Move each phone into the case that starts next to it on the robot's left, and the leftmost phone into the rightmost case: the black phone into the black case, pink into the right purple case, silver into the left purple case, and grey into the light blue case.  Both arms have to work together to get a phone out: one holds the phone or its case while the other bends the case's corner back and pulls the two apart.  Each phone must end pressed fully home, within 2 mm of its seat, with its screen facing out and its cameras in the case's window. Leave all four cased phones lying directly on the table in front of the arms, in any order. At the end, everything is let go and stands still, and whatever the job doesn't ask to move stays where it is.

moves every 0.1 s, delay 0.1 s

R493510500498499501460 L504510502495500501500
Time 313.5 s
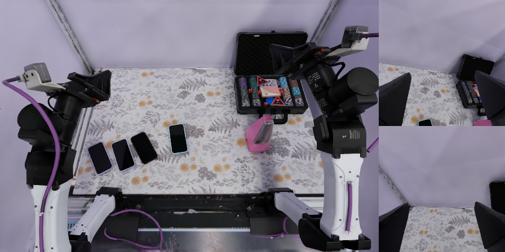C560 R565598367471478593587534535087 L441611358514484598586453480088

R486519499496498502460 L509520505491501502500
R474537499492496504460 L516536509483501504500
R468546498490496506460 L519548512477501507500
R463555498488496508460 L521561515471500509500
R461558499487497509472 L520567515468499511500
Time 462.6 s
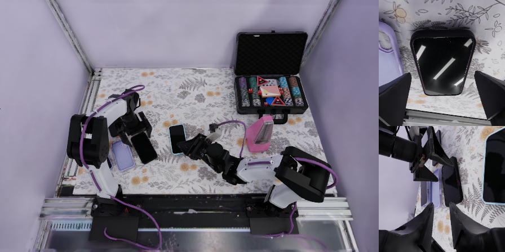C560 R493706352435521573550584521022 L445735367500600501586499552087

L503504496
L502503496
L502502498
L501501499
hold
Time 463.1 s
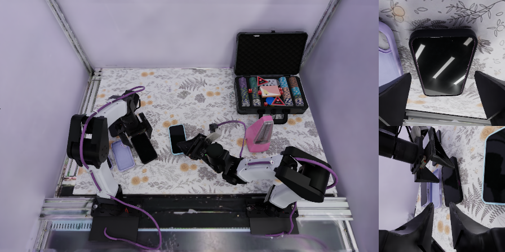C560 R493706352435521573550584521022 L446735366502600500585498552087

hold
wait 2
L500502502
L500503504501500500500
L501507504
L500511503
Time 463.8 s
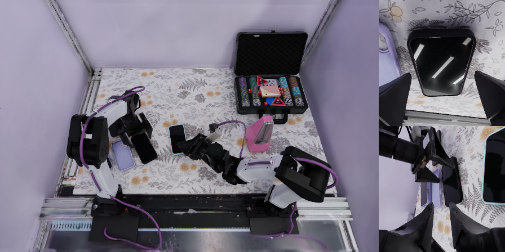C560 R493706352435521573550584521022 L446736367502600501585497552087

L500516500
L500518497
L500515498
L500512500
L500508501
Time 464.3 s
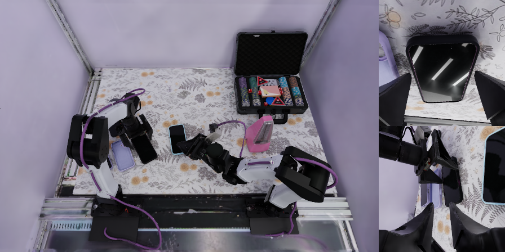C560 R493706352435521573550584521022 L446739366503600502585497552087

L500508500
L500508499497500500500
L500508498497500500500
L500508498496500500500
L500506499
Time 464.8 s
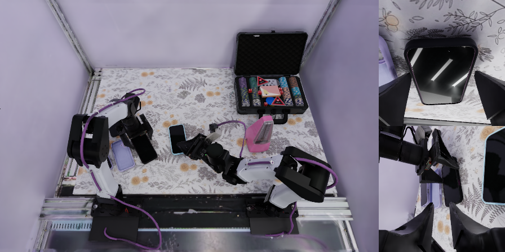C560 R493706352435521573550584521022 L446740366503600502585497552087

L500502500
L500499502
L500499502
L500499502
L500499502
L500499502
L500499502
L500498502
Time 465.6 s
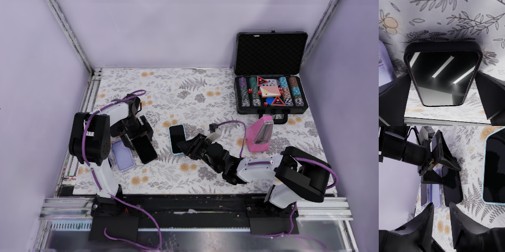C560 R493706352435521573550584521022 L446741366502600499585498552087

L500498502
L500498502
L500499501501500500460
L500499501501500500460
L500499501501500500460
L500499501501500500460
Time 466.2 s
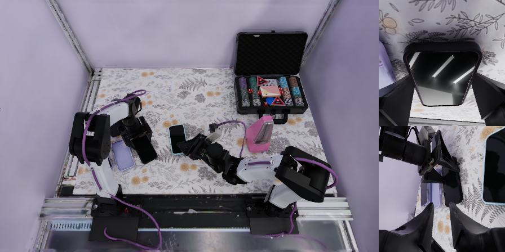C560 R493706352435521573550584521022 L446741366503600499585498552075

L500499501501500500460
L500499501501500500460
L500489501
L500479501
L510463509504505498490
L520450515507510496490
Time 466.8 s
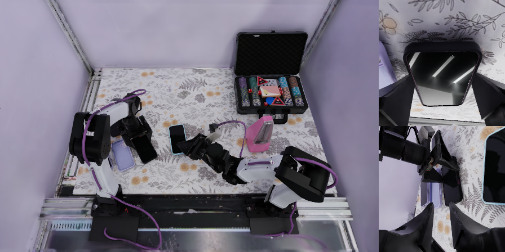C560 R493706352435521573550584521022 L446740367503600500585498552075

L536446524510517492490
L551448526512525488490
L559453528513529486490
L561459528512531485490
L560466528511531486490
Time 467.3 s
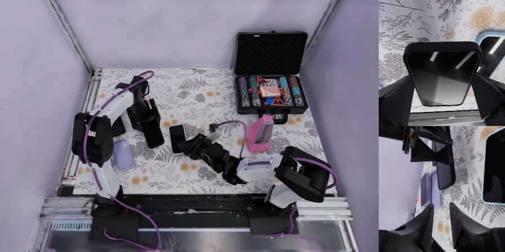C560 R493706352435521573550584521022 L463720382516597516594479528075

L560471529510532486490
R503496509500500500478 L557472527510531487490
R505492517500500500478 L556471526511530487490
R509485531500500500487 L550472522510528488490
R511477542 L546474518509526488490
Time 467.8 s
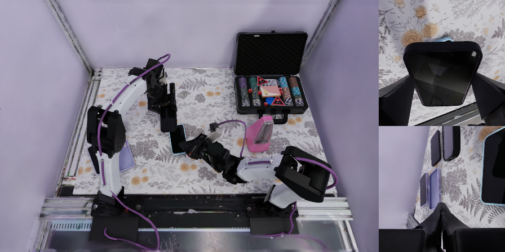C560 R494706354435522573551584520000 L481711395534592521594466496075

R506472547 L538479512507522490490
R502473545502496501500 L532483507506518492490
R493487535502494499500 L526486502504515493490
R487502528501494498500 L524487501503513494490
R485509518500494497500 L519489499503510495490
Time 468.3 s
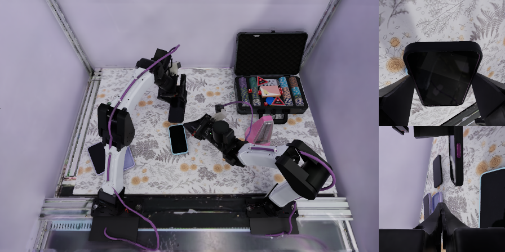C560 R498700372438521575550585518000 L492706402546586521588459475075

R488505513501495499500 L514492497502508496490
R492492510503497501500 L511494494501506496490
R495485509505498502500 L510494495501505496490
R496483508505498502500 L510494496501505496490
R496484508505499502500 L510494496501505497490
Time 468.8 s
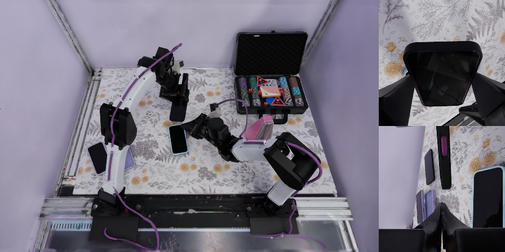C560 R495706374436526572552584516000 L494705402548585520586458471075

R496484508505499502500 L509494497501504497490
R497484508505499502500 L507495498501503498490
R497487507504499502500 L504496500
R499492504503499501500 L501498501
R499496501
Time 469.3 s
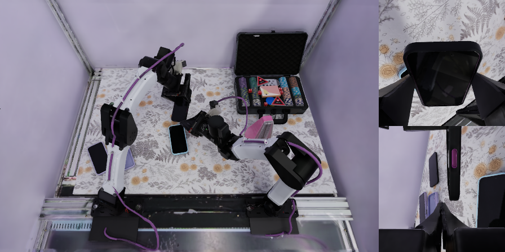C560 R495702376435522572550584519000 L497703401551584519584456467075

hold
L499502501
L499502501
L499501501
hold
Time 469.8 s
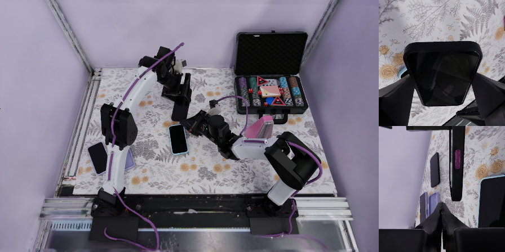C560 R494702376434522572550584521000 L497703402551584518584456467075

hold
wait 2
R500500502
R500499505
R500499504
R501500503
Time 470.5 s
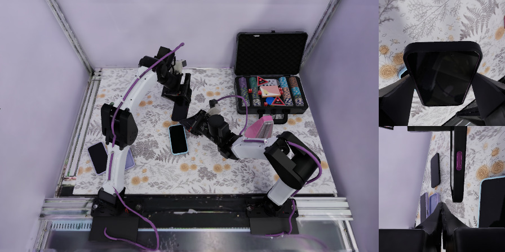C560 R494701377434521572550584521000 L497703402551584518584456467075

R502501501
R501502500
R501502500
R501502500
R501502500
R501502500
R501502500
R501502499
R500502499
R500502499
R500502499
R502504500500500498500
R503506500500500496500
R503506500500500496500
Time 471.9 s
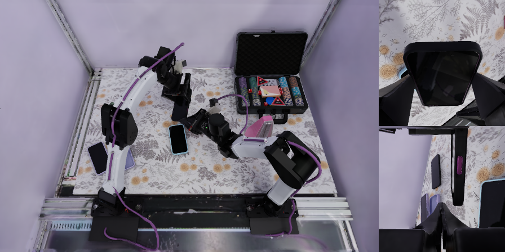C560 R494701377434521572550584521000 L497703402551584518584456467075

R503505500
R502503500
R502502500
R502502500
hold
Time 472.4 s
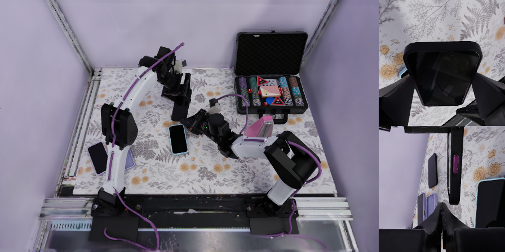C560 R495702377434523572552583521000 L496703402551584518584456468075

hold
hold
hold
hold
hold
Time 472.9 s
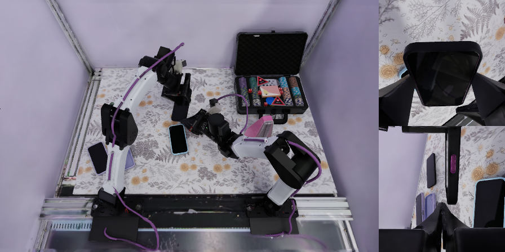C560 R495703377435524572553582521000 L496703402551584518584456468075

R500499499500500501540
R500499499500500501540
R500499499500500501539
R501500500500501500509
R501500500500501500505
hold
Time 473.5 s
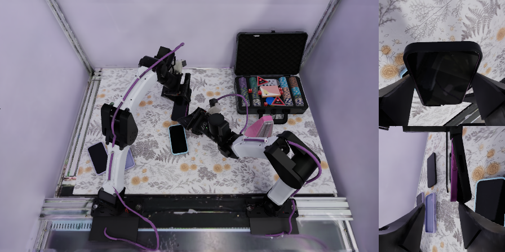C560 R495703377434523572552583521045 L496704402550584519584457468075

hold
hold
hold
hold
hold
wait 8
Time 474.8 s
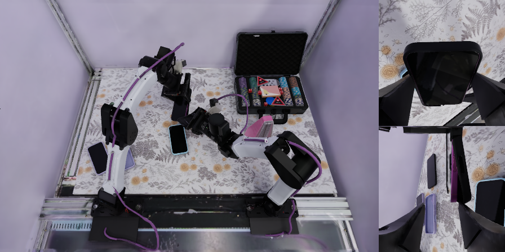C560 R495702377435523572553582521045 L496703402551584519584457467075

R501499503
R502498506
R502496509
R503494512
R502494512
R499493512
R495493510
R492493509
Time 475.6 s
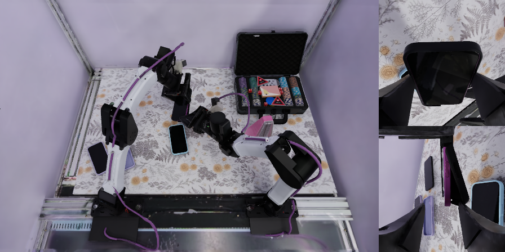C560 R497703379436524573554582519045 L497703402551584519584456467075

R493494508
R494497506
R494500505
R495500505
R495500505
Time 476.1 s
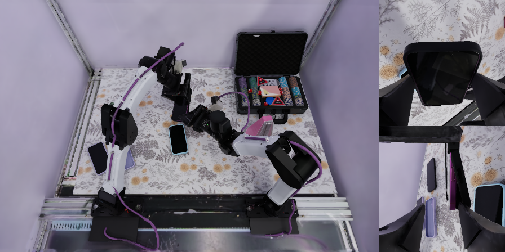C560 R496701380436523573553583520045 L497703402551584519584456467075

R495500505
R497503503
R499504501
R500503499
R500503499
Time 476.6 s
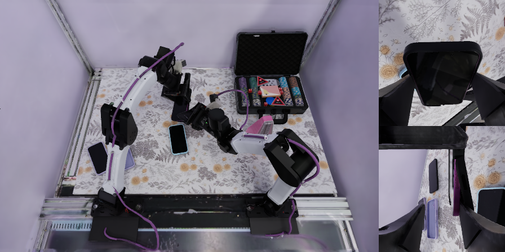C560 R495700381435522573552583521045 L496703402551584519584456468075

R500503499
R500503499
R500503499
R500503499
R500502499
R500502499
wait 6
R501505501
R501508503
R501509504500500500486
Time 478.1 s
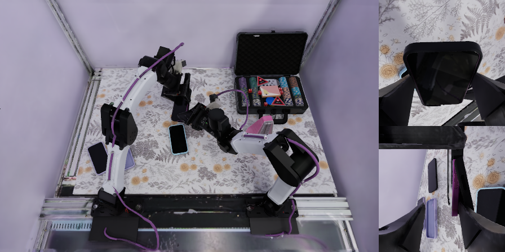C560 R495702381435524572553582520045 L496703402551584518584456468075

R500508504501500501486
R499503504502500502477
R497498503502500503487
R496497503502500503487
R495493503503500503495
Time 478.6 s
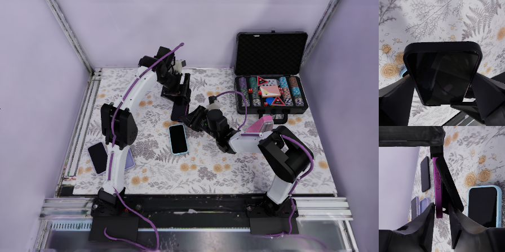C560 R495707382436527572555582518019 L496704402550585519584457468075

R495492503503500503500
R495492502503500503500
R496492502503500503484
R496492502503500503484
R497494502502500502492
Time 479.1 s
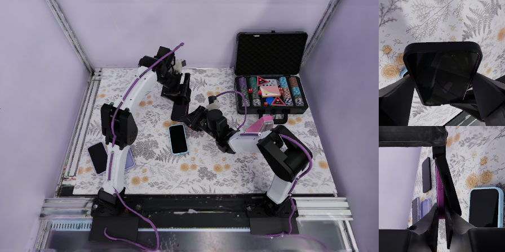C560 R495706383435525572554582520008 L496704402550584519584457468075

R497495501501500502493 L501500498
R498495501501500502493 L501500498
R498495501501500502493 L501500498
R498495502 L501500498
R498495501 L501500498
R499495501 L501500498
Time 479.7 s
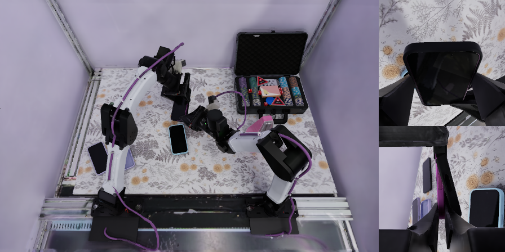C560 R494706383435524572553582520008 L496704402550584520584457467075

R499495501 L501500498
R499495502 L501500498
R499495501 L501500498
R499495501 L501500498
R499495501 L501500498
R499496501 L501500498
R499496501 L501500498
R499496501 L501500498
R499496501 L501500498
R499496501 L501500498
R499496501 L501500498
R499497501 L501500497
R500497501 L501500497
R500497501 L501501497
R500497500 L501500498
R499497500 L501500498
R498494499499502497493 L502501498
R497492499497505492493 L503503499
R497490499496507488493 L504504499
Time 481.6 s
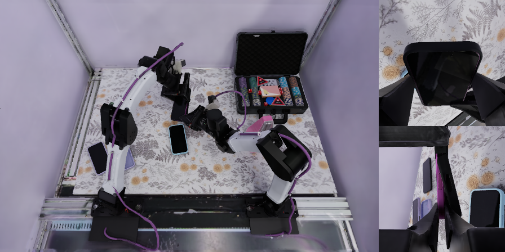C560 R494706383436525572554582520008 L495704403551584520584457467075

R498490498495509486493 L506505497
R500491497495509484493 L507505496
R501492496496508483493 L506506495
R503492496498506484493 L506506495
R504492495499505485493 L506507495
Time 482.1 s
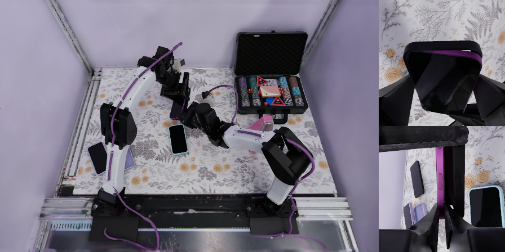C560 R491703384449541575569572507008 L495704404551584521584457468075

R505491494500503489493 L507509496
R505488494502501492493 L507510498
R505489495503500495493 L506509499
R504489496504499497493 L505508500
R504489496504499498493 L504508500
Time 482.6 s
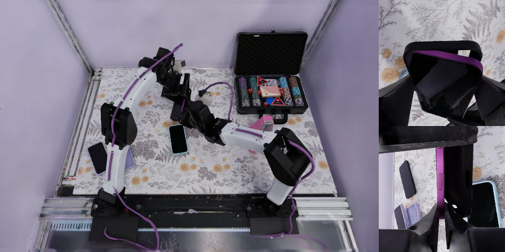C560 R491703383454547575574567503008 L496705403552583519584455468075

R503488497504499498493 L503508500
R503489497504499498493 L503508500
R503488497504499498493 L503508500
R502489497504499499493 L502507500
R501489498504499500493 L500507501
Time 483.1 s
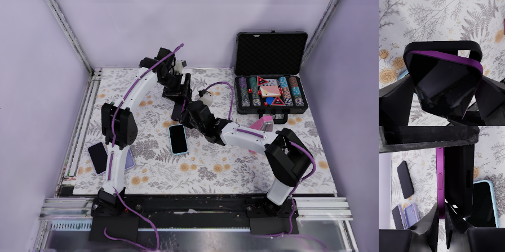C560 R492702382456548576576565503008 L498705402553583519583455468075

R499490499504498501493 L497508502
R498492500503499502493 L495508503
R498494500502499502493 L494508504501500503490
L492508506501500503490
R500506499 L491507507502499503490
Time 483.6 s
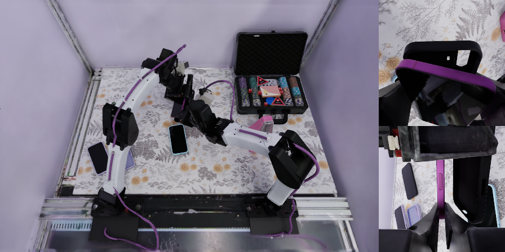C560 R492697383454543578575566507008 L500705401554583517582453468075

R501509498 L491505508502499503490
R501510497497500498493 L491503508502499503490
R501510498497500498493 L492501508503499502490
R502509498 L494499507503499502490
R502509498 L495497506503499501490
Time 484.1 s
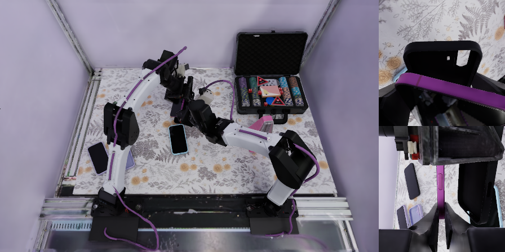C560 R491697383453543577574566508008 L499708401552584516583454468075

R502509499 L496496506503499501490
R502508499 L497496505
R502507500 L497496505
R502506500 L498495504
R502505501 L499495503
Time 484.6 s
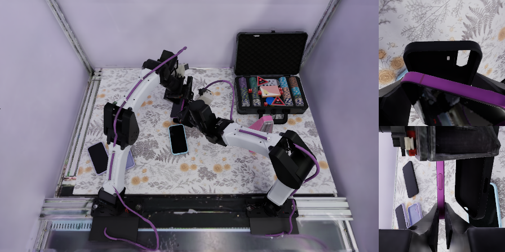C560 R491698382453544577575566508008 L498708401551584517584456467075

R502505501 L499495503
R502505501 L499495503
R502505501 L499495503
R502504501 L499496503
R502504501 L500496503
R502503501 L500496502
R502502501 L501495502
R502502501 L501496501
